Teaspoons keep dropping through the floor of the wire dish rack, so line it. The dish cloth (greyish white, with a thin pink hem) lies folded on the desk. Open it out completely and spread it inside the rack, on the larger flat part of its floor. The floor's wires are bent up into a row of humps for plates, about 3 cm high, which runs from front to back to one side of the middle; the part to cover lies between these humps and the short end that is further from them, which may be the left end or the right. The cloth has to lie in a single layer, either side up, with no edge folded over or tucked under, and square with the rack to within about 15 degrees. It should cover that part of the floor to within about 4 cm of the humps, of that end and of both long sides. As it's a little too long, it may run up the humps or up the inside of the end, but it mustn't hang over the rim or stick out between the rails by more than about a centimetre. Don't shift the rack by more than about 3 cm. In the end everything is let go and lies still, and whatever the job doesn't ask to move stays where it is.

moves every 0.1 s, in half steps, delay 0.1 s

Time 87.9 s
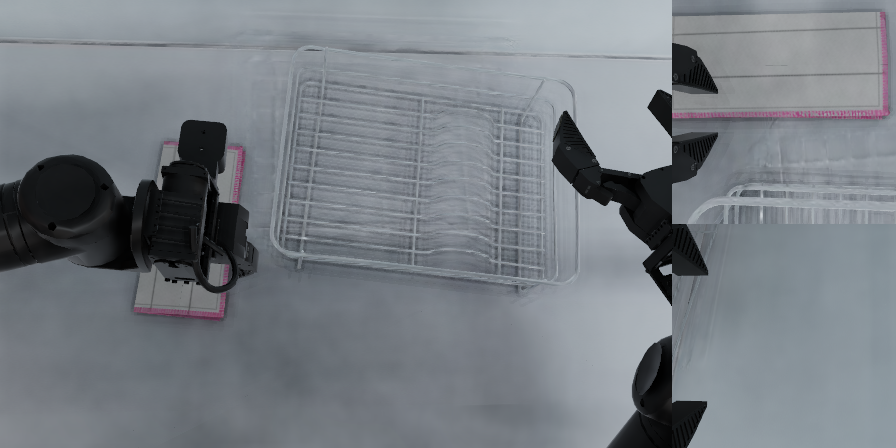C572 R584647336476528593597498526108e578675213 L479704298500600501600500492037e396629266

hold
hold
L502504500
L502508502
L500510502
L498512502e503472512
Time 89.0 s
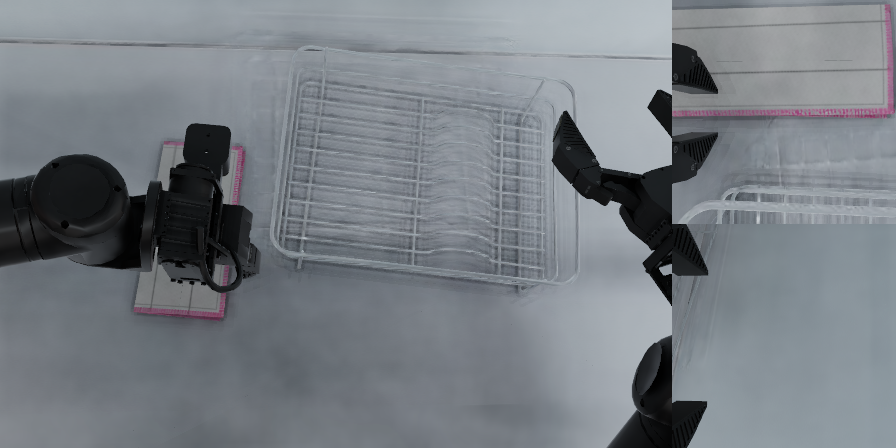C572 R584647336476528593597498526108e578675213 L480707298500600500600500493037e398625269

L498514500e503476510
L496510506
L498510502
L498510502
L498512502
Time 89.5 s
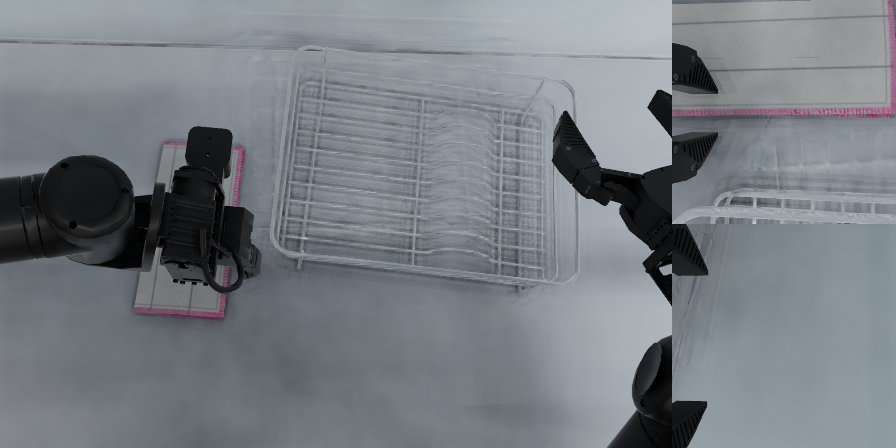C572 R584647336476528593597498526108e578675213 L480709298500600500600500493037e399622270

L498516500e504488506
L498516500e504486506
L496512504
L496514504
L500500500
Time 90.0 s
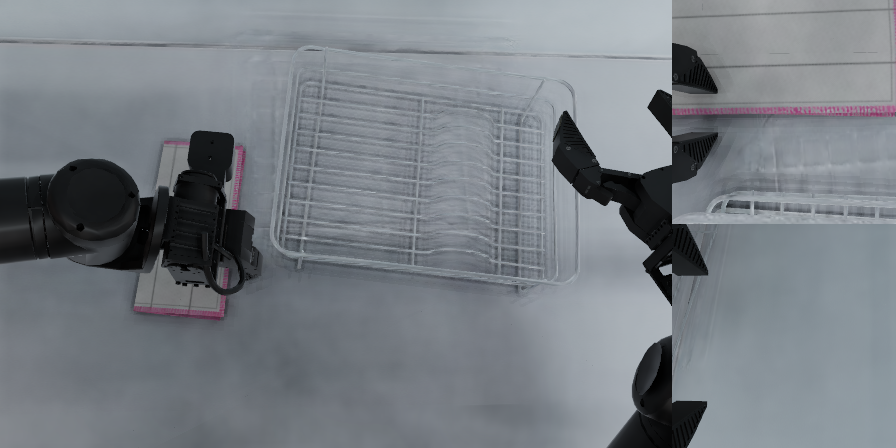C572 R584647336476528593597498526108e578675213 L481712298500600500600500493037e399621271

L500500500
L500500500
hold
hold
hold
L494492500500500498500
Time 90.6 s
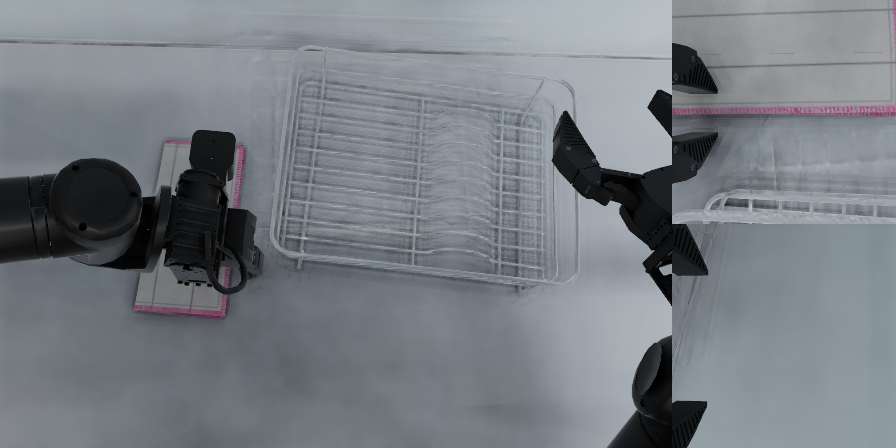C572 R584647336476528593597498526108e578675213 L481712299500600500600500493037e400621271

L492486500
L494488502500500498463
L500494502500500500463
L500498502500500500474
L500498502502500500492
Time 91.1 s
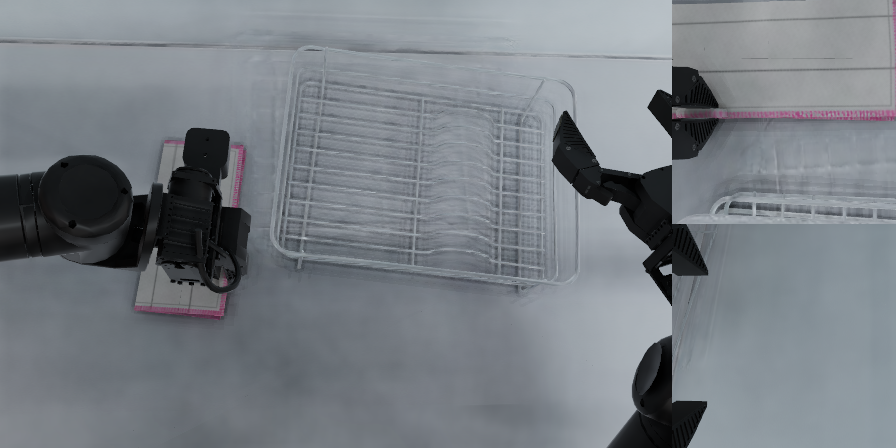C572 R584647336476528593597498526108e578675213 L480710298500600499600500493008e398620270

L500498502502500500492
L500498502500500500492
L500490502
L500482502
L488464501501500486492
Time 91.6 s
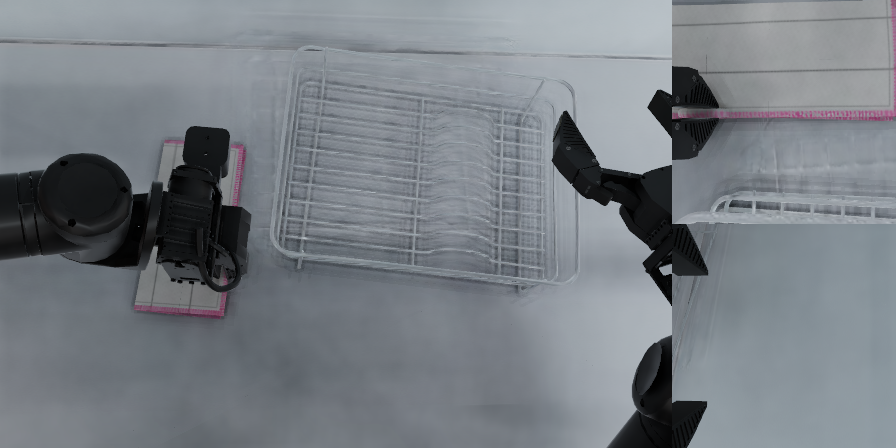C572 R584647336476528593597498526108e578675213 L480709298500600499600500493008e397620269

L476448501499500472492
L468442506498498468492
L472440505498500468492
L482464505501500482492
L494490506
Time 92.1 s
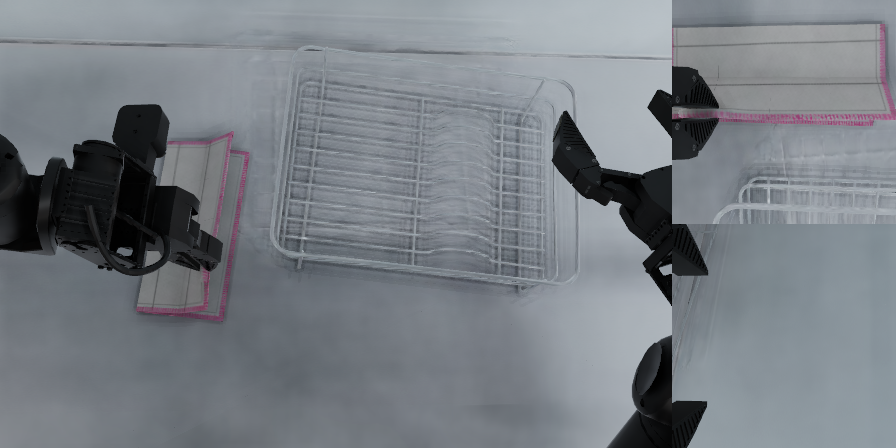C572 R584647336476528593597498526108e578675213 L474697299523597498597477493008e385615259

hold
hold
hold
L485478511499496484492
L471456525498494468492
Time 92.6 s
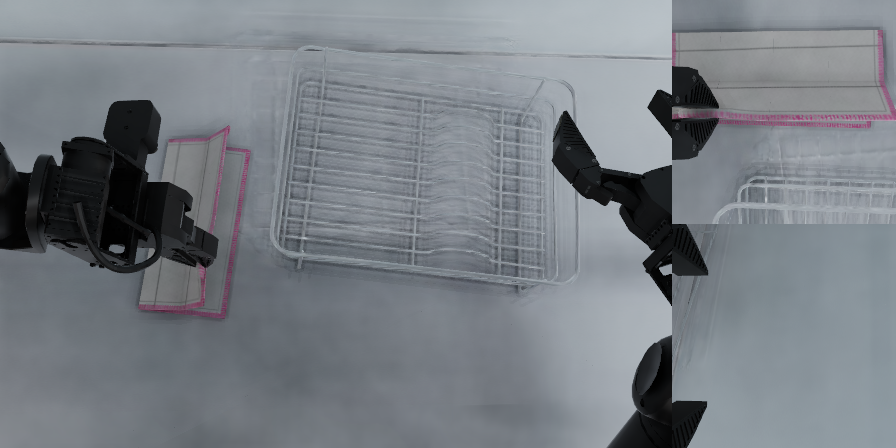C572 R584647336476528593597498526108e578675213 L474695299527596498596473493008e383615257

L458446540500490466492
L464444538500490464492
L486440539500490466492
L502438542500488470492
L534432542501490472492
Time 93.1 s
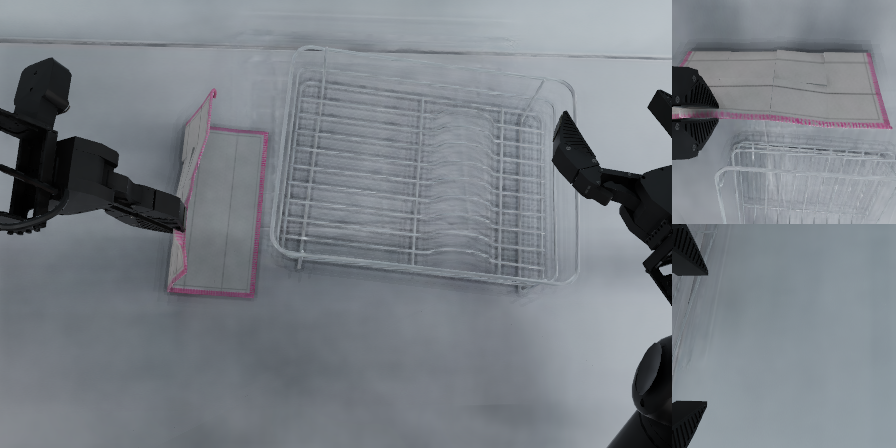C572 R584647336476528593597498526108e578675213 L469681307556583500583444500008e376613248

L550428547501490474492
L566426543501494474492
L570430544501494476492e521514529
L568444532501498482492e522518531
L563462519501500484492
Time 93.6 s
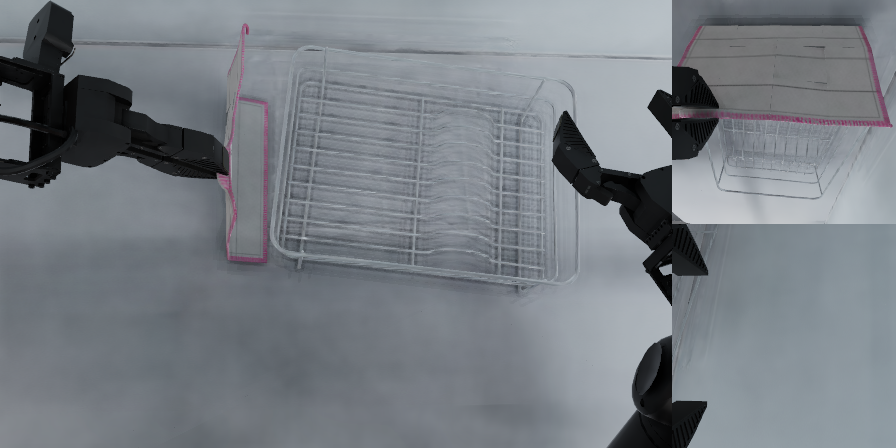C572 R584647336476528593597498526108e578675213 L484662318574568505567426504008e379613253

L557470515501502488492
L561478511499504490492
L568480508501506490492
L566484505500506492492
L564500503500506494492
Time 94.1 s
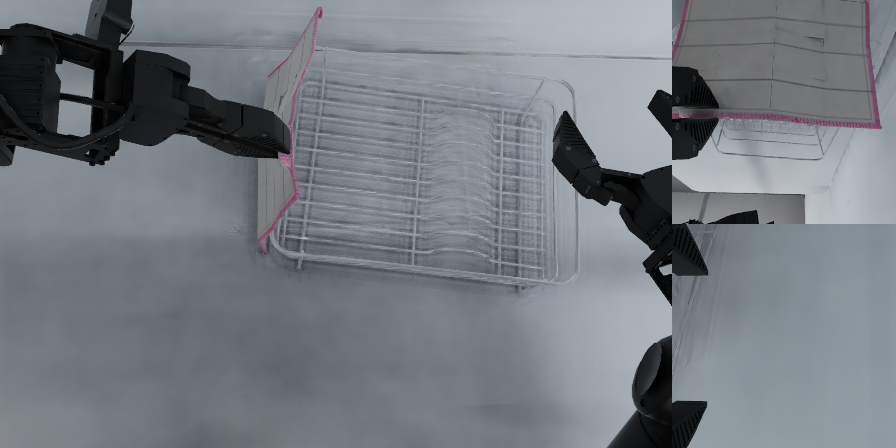C572 R584647336476528593597498526108e578675213 L502655321581559502559419501008e388616262

L568510502500508496492e544532534
L558516499498508498492e542534530
L554524497498506498492
L552540499500506502492
L554544493500506504492
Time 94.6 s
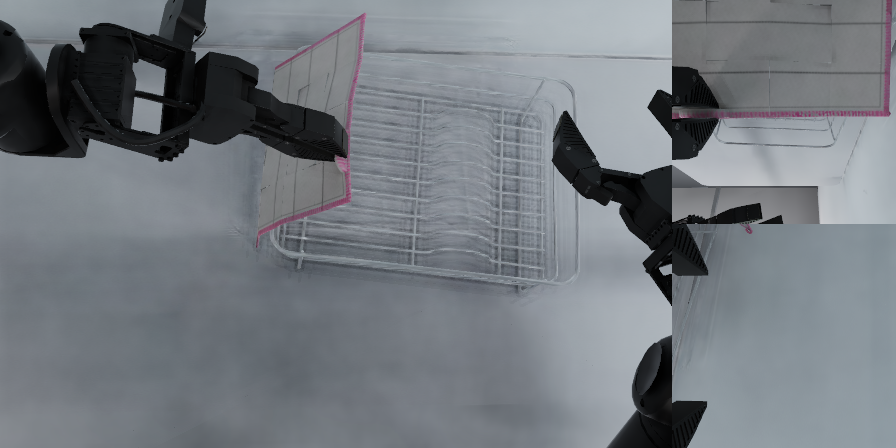C572 R584647336476528593597498526108e578675213 L516658321582558497558418497008e397621269

L552550493498506504492
L550552493498506504492e549534519
L550556493500506506492e551536517
L532532496
L532530498500502504492
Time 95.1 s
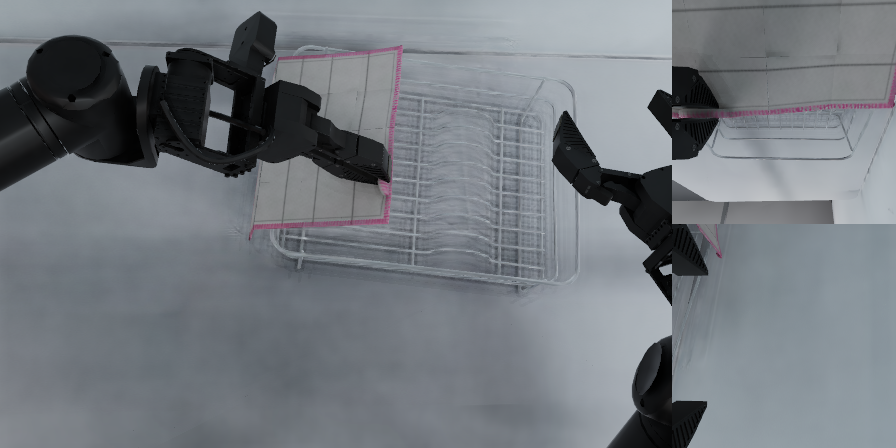C572 R584647336476528593597498526108e578675213 L530670319579561493560421494008e409628275

L540544498500500506492
L553554489498502508492
L530538494498502506492
L532534496500500506492
L542546498502500508492
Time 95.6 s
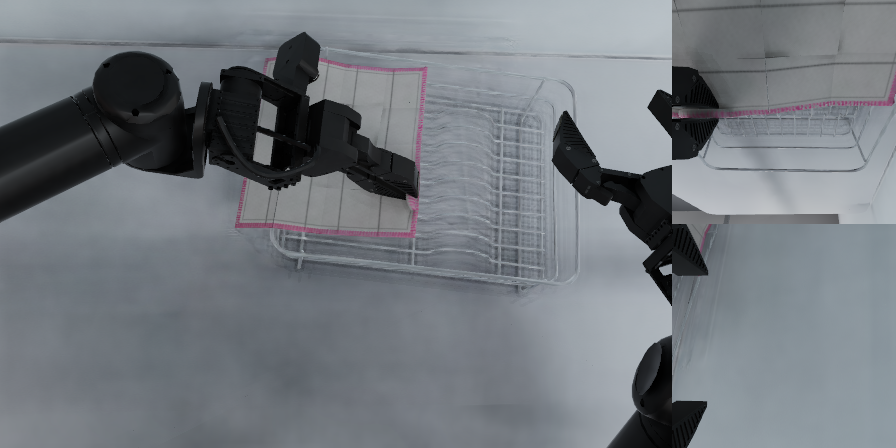C572 R584647336476528593597498526108e578675213 L539679318576564492564423493008e419631277

L551550487500502508492e554528505
L526532495e530522500
L524522497
L528524501500498502492
L530526494
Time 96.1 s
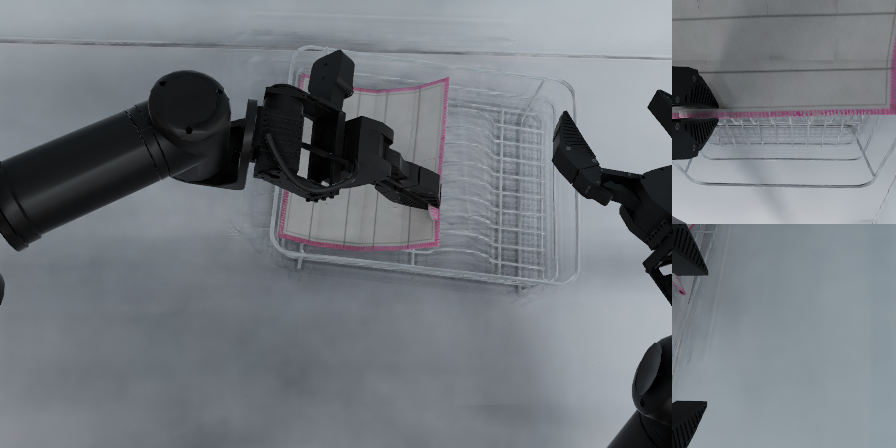C572 R584647336476528593597498526108e578675213 L549687317573568492567426492008e428634278

L522524495500500504492
L512516499
L510512499
L510512501
L514510497
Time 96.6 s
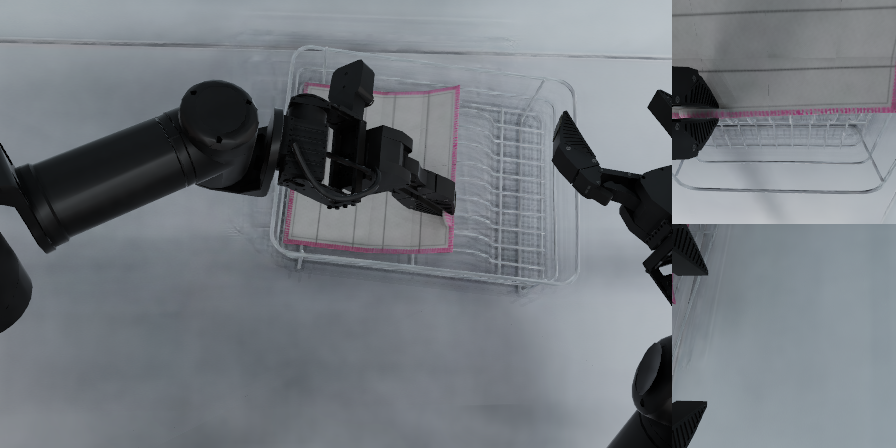C572 R584647336476528593597498526108e578675213 L554691317572569492568427492008e433635279

L512510497
L510512497
L510512499
L510510499
L506508498
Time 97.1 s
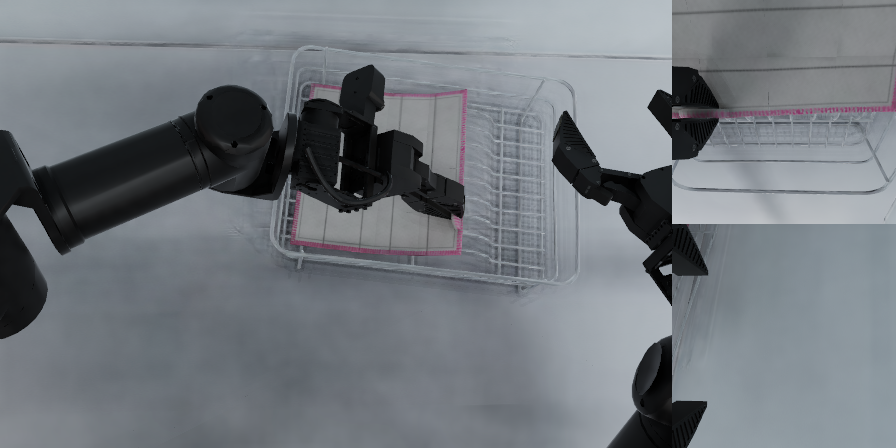C572 R584647336476528593597498526108e578675213 L557692316572569492568427492008e436636279

L500506498
L498506500
L500504498
L498504498
L498504498
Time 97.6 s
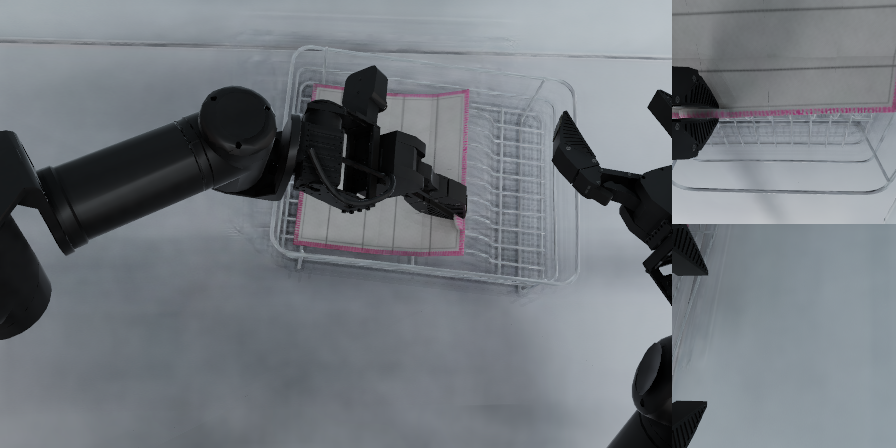C572 R584647336476528593597498526108e578675213 L557693316572569492568427492008e437636279

L500504498
hold
hold
hold
hold
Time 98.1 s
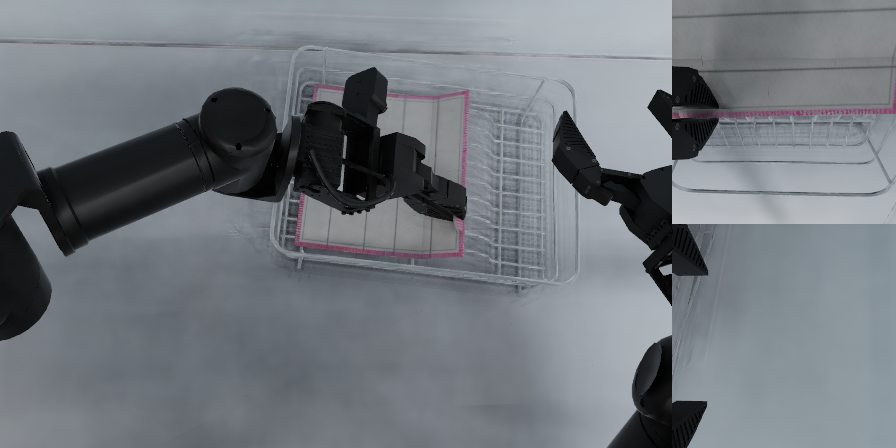C572 R584647336476528593597498526108e578675213 L557693316572569492568427493008e436636279

L500498500500500502516
L500496500500500502516
L470468504500500498513
L437442509500500498506
L425444516
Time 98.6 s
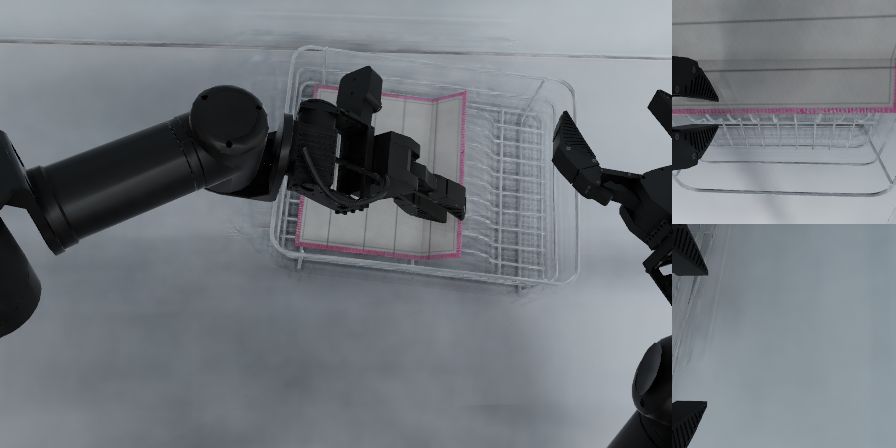C572 R584647336476528593597498526108e578675213 L553690316572569492569428493022e433635279

L435456509
L438468505
L437466509
L435464509
L437464509e457496486
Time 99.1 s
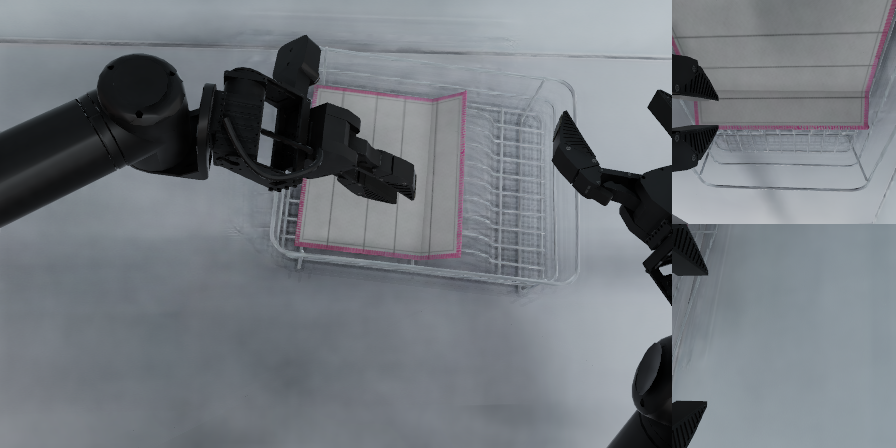C572 R584647336476528593597498526108e578675213 L535681318572569492569428493023e417631277

L439446509e459492486
L440426507
L443410509
L449400509
L474436505
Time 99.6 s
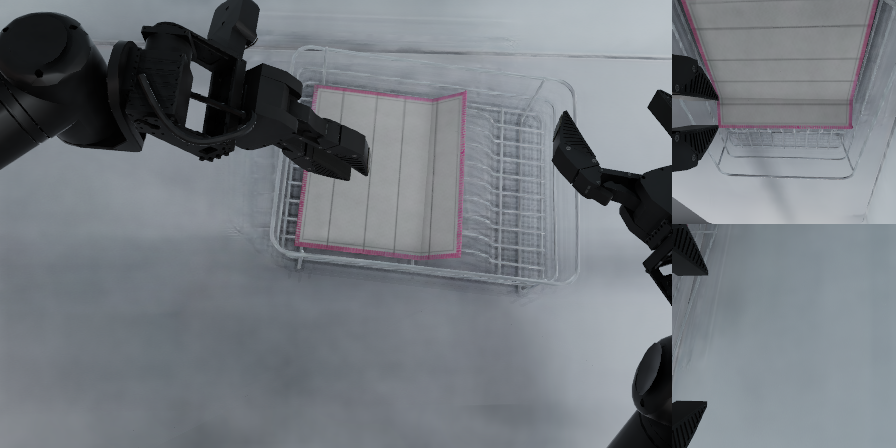C572 R584647336476528593597498526108e578675213 L518663320572569491569428494023e407626274

L494478506e500502500
Le504510500
hold
hold
hold
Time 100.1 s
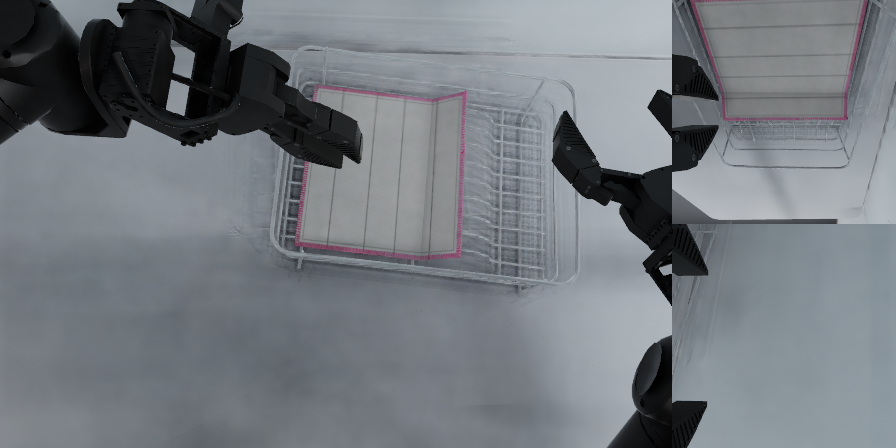C572 R584647336476528593597498526108e578675213 L518660320572569492569428493023e405625273

hold
hold
hold
hold
hold
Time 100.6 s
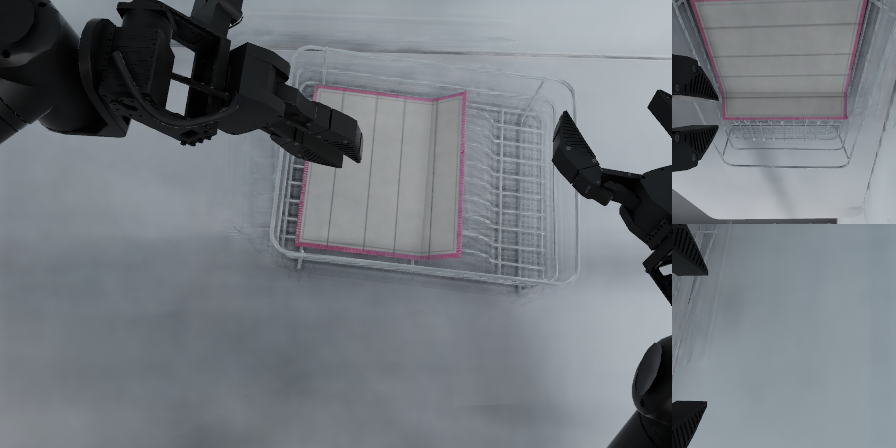C572 R584647336476528593597498526108e578675213 L517660320572569492569428493023e405625273

hold
hold
hold
hold
hold
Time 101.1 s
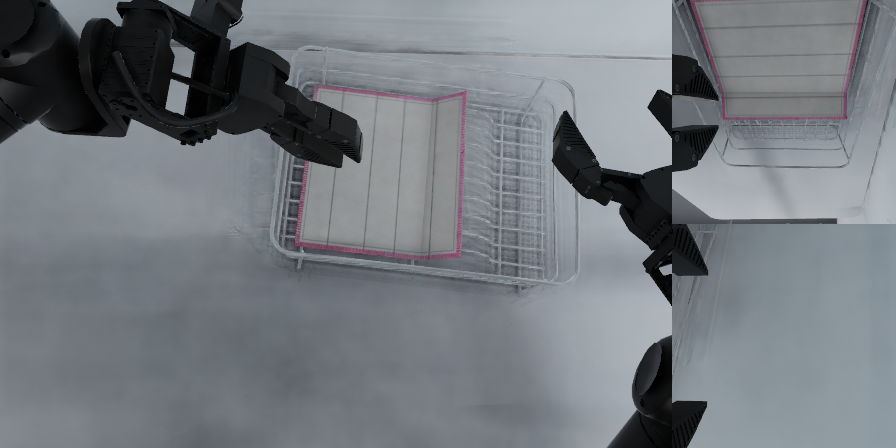C572 R584647336476528593597498526108e578675213 L517660320572569492569428493023e405625273

done
